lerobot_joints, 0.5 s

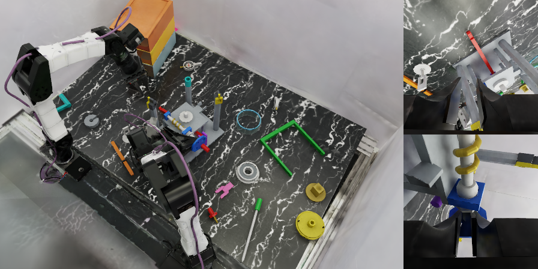R joints 68 108 53 7 70 -43, 290 -52 115, 95 -15 -26, 25 -4 97, 16. L joints -7 95 78 -56 8 -64, 339 208 147, 28 -17 -94, 78 -53 33, 24. Camera -167 -423 1105, 42 31 -85, 60 -80 1
{"right_j1.pos": 67.7, "right_j2.pos": 107.5, "right_j3.pos": 52.8, "right_j4.pos": 6.6, "right_j5.pos": 69.5, "right_j6.pos": -43.2, "right_grip.pos": 18, "left_j1.pos": -6.6, "left_j2.pos": 95.0, "left_j3.pos": 78.4, "left_j4.pos": -56.1, "left_j5.pos": 8.0, "left_j6.pos": -64.4, "left_grip.pos": 26}

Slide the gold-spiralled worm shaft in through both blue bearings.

{"right_j1.pos": 68.0, "right_j2.pos": 109.2, "right_j3.pos": 55.7, "right_j4.pos": 4.5, "right_j5.pos": 69.7, "right_j6.pos": -42.2, "right_grip.pos": 0, "left_j1.pos": -6.6, "left_j2.pos": 95.0, "left_j3.pos": 78.4, "left_j4.pos": -56.1, "left_j5.pos": 8.0, "left_j6.pos": -64.4, "left_grip.pos": 26}
